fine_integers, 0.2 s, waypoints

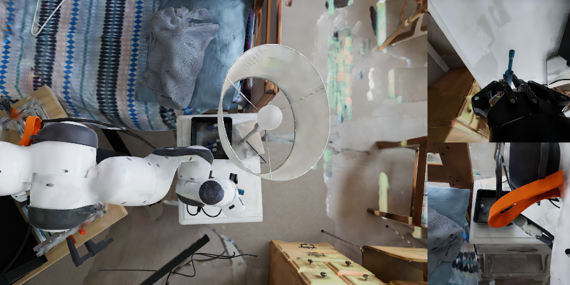R 533 -457 127, 19 -19 -96, 71 70 1, 22. Camera 501 -345 1230, 6 9 -99, 84 -54 0
53327,-45734,12704,11180,26553,-1485,2230

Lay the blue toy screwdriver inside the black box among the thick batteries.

53598,-40676,17861,10057,27048,-1302,2
